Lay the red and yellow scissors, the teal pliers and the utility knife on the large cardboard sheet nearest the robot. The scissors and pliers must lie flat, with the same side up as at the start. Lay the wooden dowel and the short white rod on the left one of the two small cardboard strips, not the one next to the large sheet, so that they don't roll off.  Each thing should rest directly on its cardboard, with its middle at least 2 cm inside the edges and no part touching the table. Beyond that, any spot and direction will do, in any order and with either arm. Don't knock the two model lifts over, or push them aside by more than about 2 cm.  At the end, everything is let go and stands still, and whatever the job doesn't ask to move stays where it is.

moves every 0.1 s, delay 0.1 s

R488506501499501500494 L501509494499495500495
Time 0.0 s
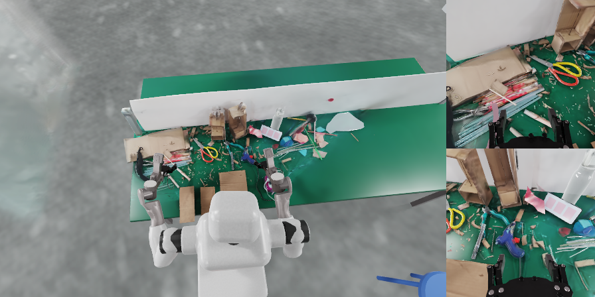C561 R556807404483559579597499522070e580799280 L418804397517556581598502478071e427797270

R475513503499502500494 L502519488498490500495
R465517503498501501487 L507523486497487499489
R465517503497502501490 L507522486496485499491
R466516503497503500485 L508520487497484499487
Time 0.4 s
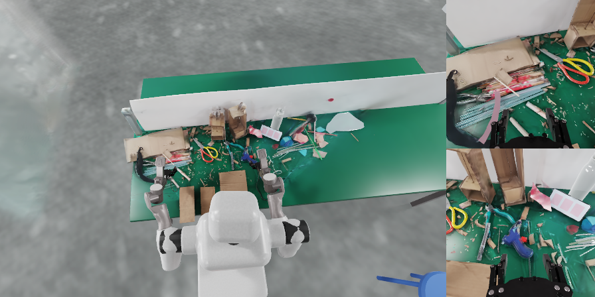C561 R548813405486561578598499519059e573800280 L417811393503559581600502494061e437799267

R465516503497503500489 L508520487497484499491
R465516503497503501485e479500509 L508521488496484498487
R465515504497502501490e482500510 L507521489497484497491
R466516504497502500487 L507521490497484497488e534496497
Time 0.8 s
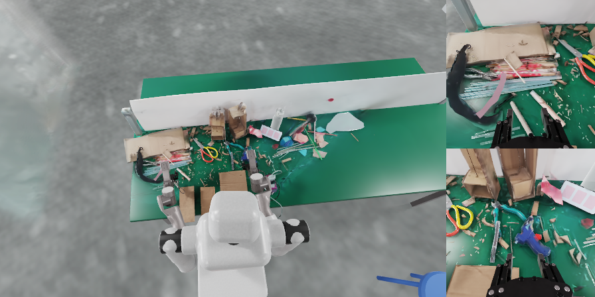C561 R535820406490564576599499514042e562800282 L418819388484563576598502519046e455800265

R466516505497503501491 L506524490496484497492e515497496
R466519505497503501494e482498512 L505524493496485498500
R469520507497503500500e488498515 L503525495497485498500
R481512505 L504515498498491499500
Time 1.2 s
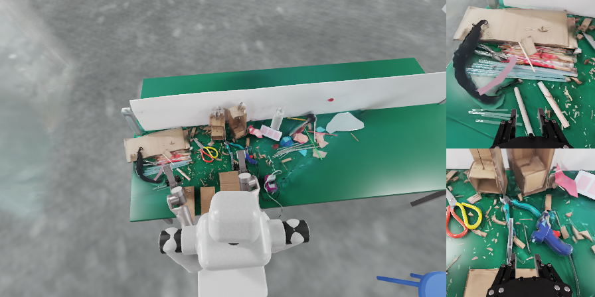C561 R522827407494568573600500509031e554800286 L418829384468567567590501543036e464799265

R485511506498501501500 L502512500498493499500
R488514508 L499513502499490498500e496502509
R487516507498502500500e502500515 L500515502498490499500
R494509505e510501514 L500507502499495500500
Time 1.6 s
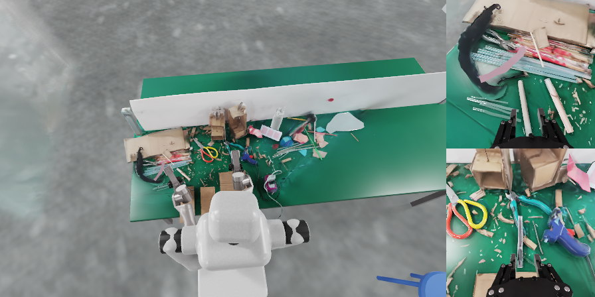C561 R516833409495570572600501507031e551799289 L418835383460569560583500556036e463799267

R497506507 L502506504500497499500
R499508507 L499507504500497499500e488503506
R499510505 L500508505499497499500e485503506
R499508504499500500500e513501512 L497505504
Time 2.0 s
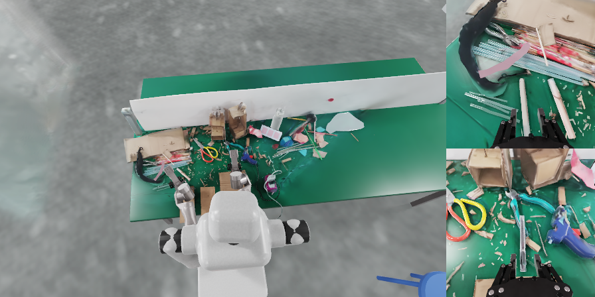C561 R515837412496570571600500506031e553799294 L418838384457570557580500561036e462800269

R499506504e516500514 L499504504500498500500
R501504506 L499505503
R500505505 L499505503500498499500e485502504
R499506504500501500500 L498505502500497499500e481503504
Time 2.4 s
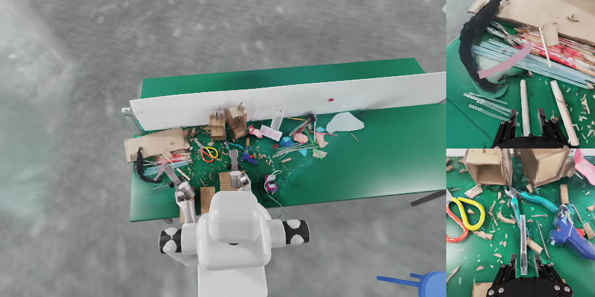C561 R514839413496571571600500506031e557799298 L417840386456571555578500563036e460800271

R499504503e512499511 L497501503
R499501502e513499510 L501501502
R502498503
hold
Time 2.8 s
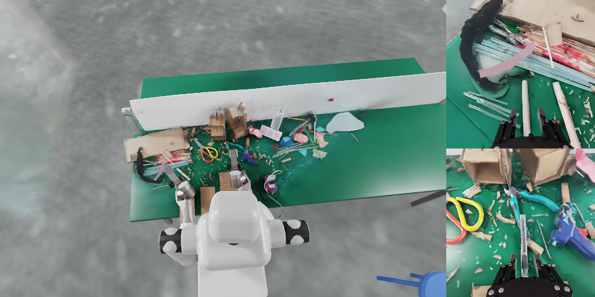C561 R514841414496571571600500505031e559799300 L416841386455571554576500564036e456801272

hold
hold
R500502502 L499502501
R500504504 L498504502
R500504504 L498504503e483501502
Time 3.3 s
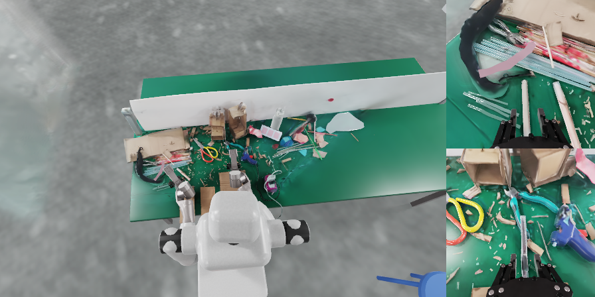C561 R514841415497571571600500505031e560799301 L416842386455571554576500564036e455801272

R500504504500499500500e513498511 L497504503e478501502
R500504504e516498512 L496503503
R504503505 L498504502
R501504505500499499500 L498505503e485500502
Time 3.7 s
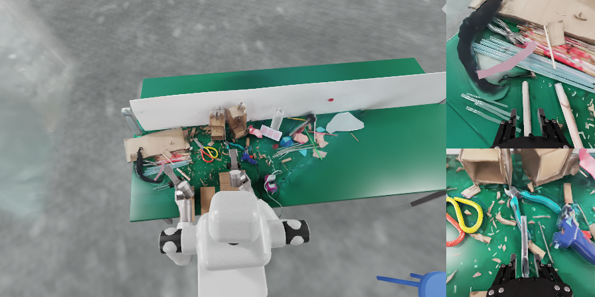C561 R514843416496571571600501505031e563798304 L415843387455571554576500565036e449801272

R500505504 L498505503500501500500e481499503
R501504504 L496503503
R500505504e510497509 L498504503
R500506504e511497510 L499505503
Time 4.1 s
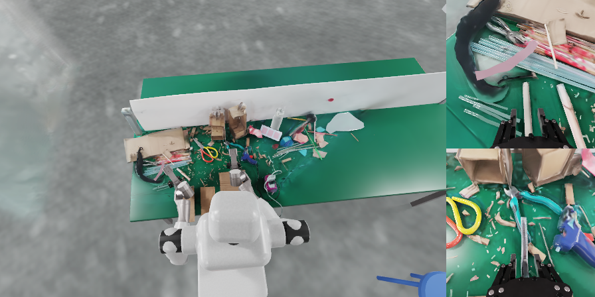C561 R514845418495571570600501506031e564798306 L414845388455571554577500564036e444801273

R502504504 L499504503e488499504
R501504502 L499504502e486499503
R500505501 L498504501
R500506500 L500505500
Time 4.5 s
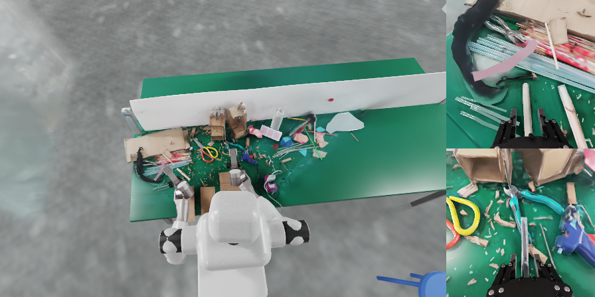C561 R514847419496571570600500506031e566797309 L413847389455571555577500564036e441801274

R500505500e508498505 L501505501
R500506500e509498505 L501506501
R502505501 L500505501
R501505500 L500506500e491499502
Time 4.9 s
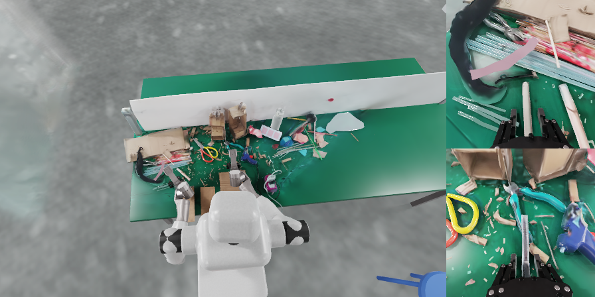C561 R514849419496571570600500506031e567796310 L413849389455570555577499564036e440801274

R500500500 L500500500
R500500500 L500500500500500500500
L500500500
hold
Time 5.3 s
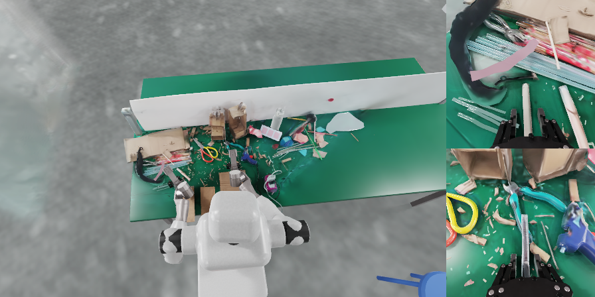C561 R514849419496571571600500506031e568796311 L413849389455570555577499564036e438800274

hold
hold
R500499500500500500492 L501500500500500500492
R500497500500500500492 L501500500499500501492
R500497500500500500472 L501500500499500501467
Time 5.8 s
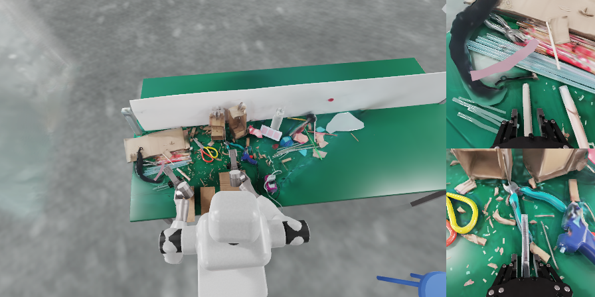C561 R514849419496571570600500506026e568796311 L413849389454570555576499564031e438800274

R500498500500500501476 L501500501500500500471
R500499500500500501487 L500499500500500500485
R501499501501500500487 L500499500500500500489
R501499500501500500487 L499500500500500500489
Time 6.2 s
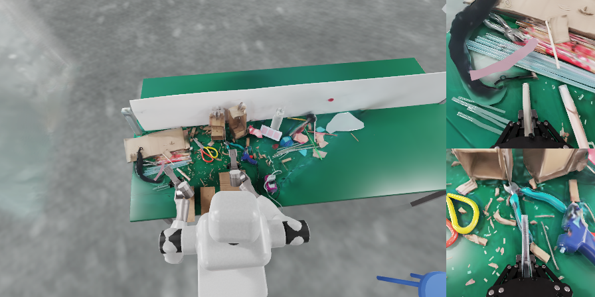C561 R514849419495571570600500506013e568796311 L413849389454570555577500564012e439800274

L499500500500500500489
R500496500 L500496500
R500492501 L500492500
R500485500 L499485500
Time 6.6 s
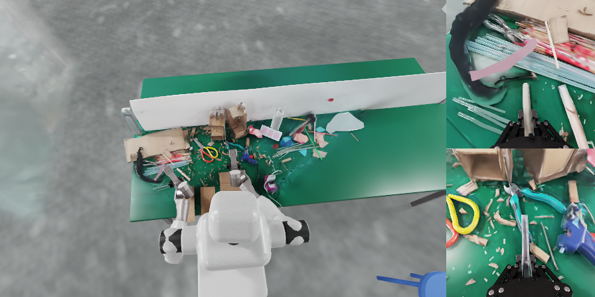C561 R514848419495570571600500507013e568796310 L413848389454570555577500564012e439800274

R501480501 L499480500
R500477501e505498506 L499477501
R500476501e505497507 L500476501
R500484502 L500485501
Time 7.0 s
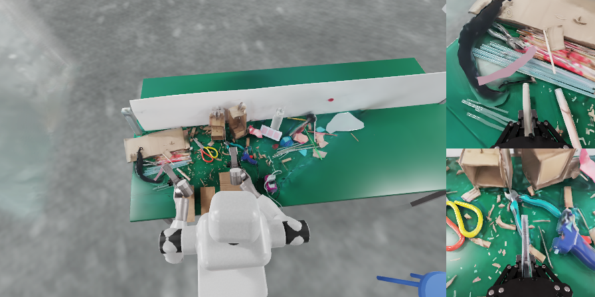C561 R514840418495571570600500506013e569796311 L413841389454570554577500564012e439801275

R499493501 L500494502
hold
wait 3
R500500488499496500490 L505500491500506500490
R499500476498491500490 L511500483500512500490
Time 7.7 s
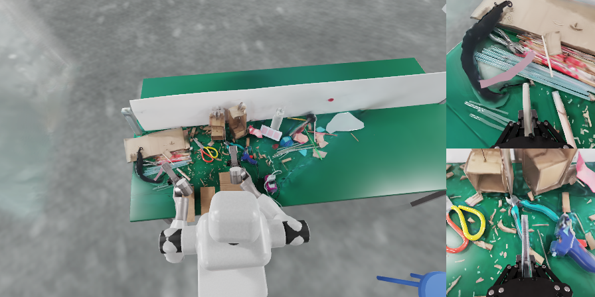C561 R514837418494571571600500507013e571796311 L414838389455570556578499563012e439800274

R499502472498485499490 L510501481499516501490
R499502473499482499490 L510501485499519501490
R501501474499482499490 L508500486500519501490
R500501474498482499490 L507501485500519501490
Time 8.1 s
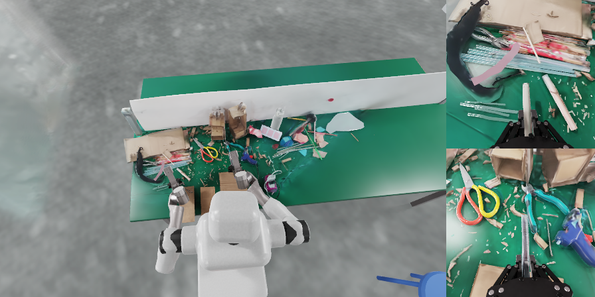C561 R513837407480572566596501529013e583795308 L419838384470570565590499543012e428796263

R500500474498482499490 L507501485500519501490
R501500475498482498490 L506500485500519501490
R501500476499482498490 L507500485499519501490
R501499476499482498490 L506500486499519502490
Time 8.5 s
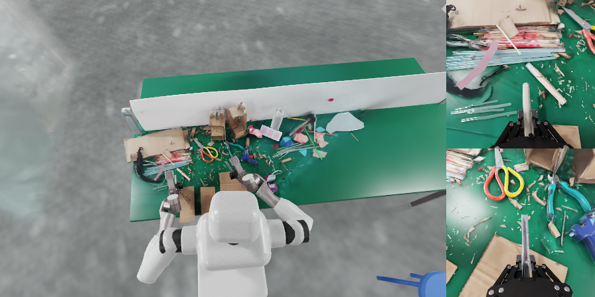C561 R512838396464575556585501553013e597790308 L423838379489570571599499516012e413786254

R501499476499482498490 L506500486500519501490
R501499477500482498490 L506501485500519501490e472469492
R501500477500482498490 L506501485499520502490e475469496
R501500476499482498490 L506501486499519501490
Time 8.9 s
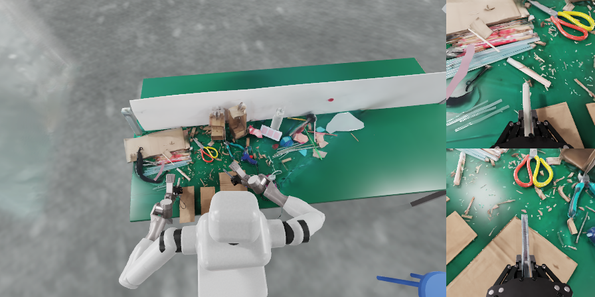C561 R512838385452576543567501574013e609781310 L427838373509570571599499488012e400773251

R501500477500482498490 L505501486500519501490
R501500478500482498490 L505502485500519501490
R500504475500484498490 L505503485499519502490
R500507474500487498490 L505503485499519502490
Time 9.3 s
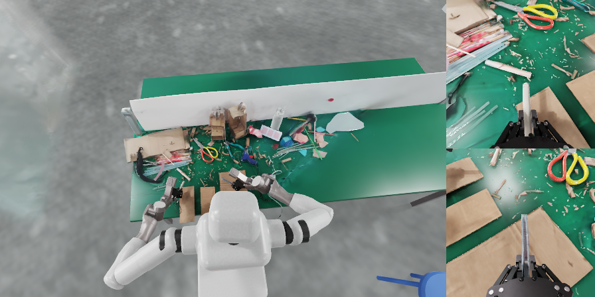C561 R512838375444578528546501589013e616774313 L431838368529569566592499461012e391761252

R500516477499493499490 L506501486500519501490
R500522484 L506502486500519501490
R500522490 L506502486499519501490
R500518494 L506502486499519501490
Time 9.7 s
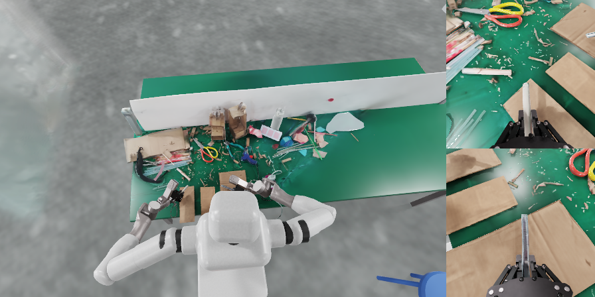C561 R513844367443579523538500593013e618772312 L435837363546569556578500437012e385753256

R499508499500500500516 L507503486500519501490
R500503499500500500516 L507503486500519501490e495495513
R499501500500500500513 L507503486499520501490
L507502487500519500490
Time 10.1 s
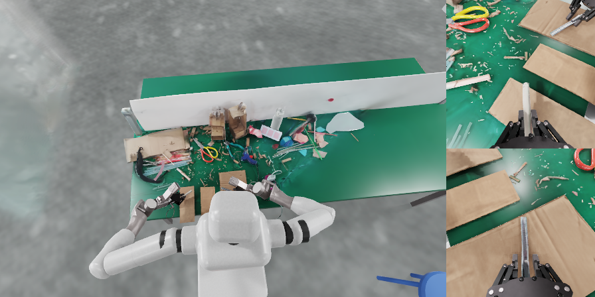C561 R513847367443579523538500593026e617773311 L439838357559570541557500418012e382749261

R501496499 L508503486500517501490
R503491499 L510506482500516501490
R505480498 L511513482500510500490
R508472498 L510521484
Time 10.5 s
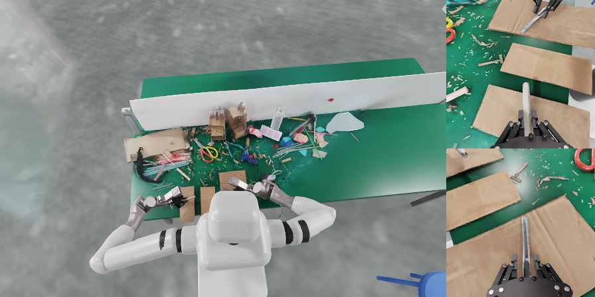C561 R513845365443579522538501593027e618772311 L443840351566570526536500407012e382750265

R509466499 L507520489
R510464499e512487491 L503515495
R506475499e507493493 L500508499
R502491500 L501504499500500500516
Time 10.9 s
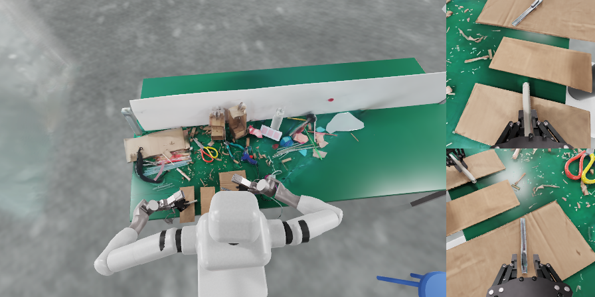C561 R517833365443579523538500593027e622767309 L445847348567570525535500406012e384755264

L501501499500500500516
L501501498500500500513
L500501498
L501501498
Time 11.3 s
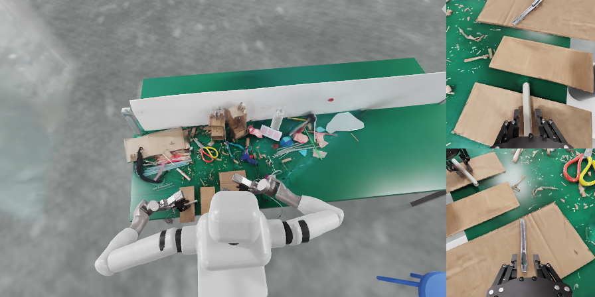C561 R517831365443579523538500593027e623767309 L445847348567570526535500407027e384755264

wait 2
L499495499
L497491498
L492482499
L491478498
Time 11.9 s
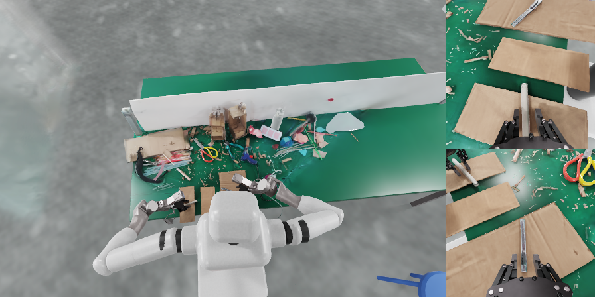C561 R517831365443579523538500593027e623767309 L444844347567570525535500406027e383752264

L492482498e494478502
L494487497e496484500
L495487498
L496489498
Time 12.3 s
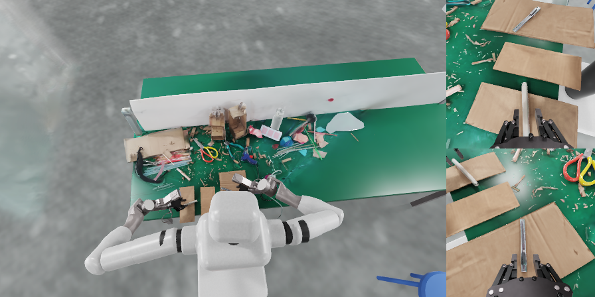C561 R517831365443579523538500593027e623767309 L441837346567570525535500406027e380743264

L497491498
L497492499
L497493500
L497493500
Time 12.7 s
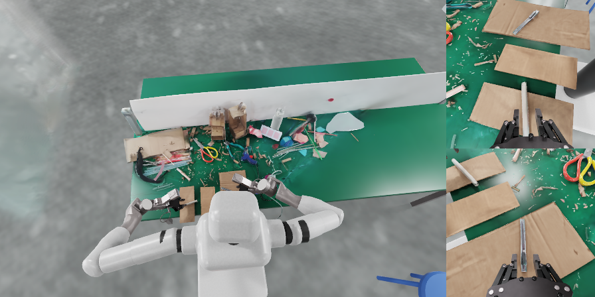C561 R517831365443579523538500593027e623767309 L440834346567570525535500406027e380741262

L498493499
L498494500
L499497500
hold
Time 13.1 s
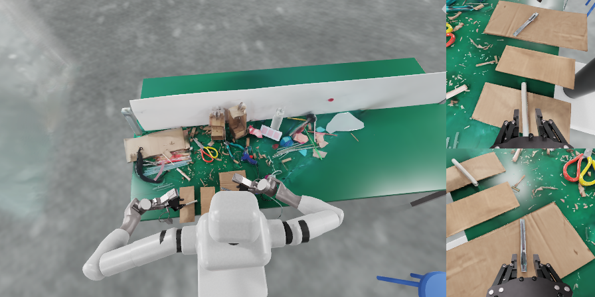C561 R517831365443579523538500593027e623767309 L439831345567570525535500406027e381741260

hold
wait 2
R499501514501502501500 L499502511500494500500
R498501528501504501500 L499503522500488500500
R496500536501509501500 L500503521500485499500
